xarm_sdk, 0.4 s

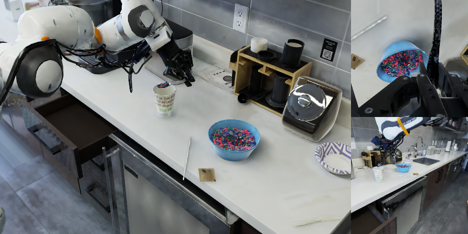R 784 -121 207, 18 -52 -84, 96 -7 26, 20. Camera -214 -676 884, 69 42 -59, 52 -85 0
arm.set_servo_cartesian([783.9, -121.5, 207.2, 163.0, 29.0, 77.5])
arm.set_gripper_position(193)

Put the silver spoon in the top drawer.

arm.set_servo_cartesian([794.1, -87.8, 239.0, 159.1, 53.6, 73.7])
arm.set_gripper_position(0)
